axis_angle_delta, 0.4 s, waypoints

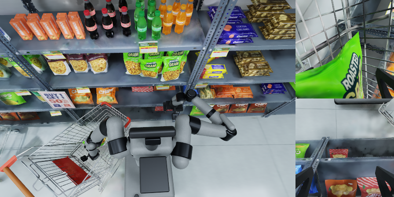R 304 -177 -16, -1 3 -100, 1 100 3, 89. L 158 503 -370, 57 51 -64, 47 43 77, 90. Camera -186 31 1043, 49 -3 -87, -5 -100 1

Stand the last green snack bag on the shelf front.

left position: 0.4 -0.4 -0.2; rotation: -0.77 -0.44 0.46 0.8; gripper: 9.0
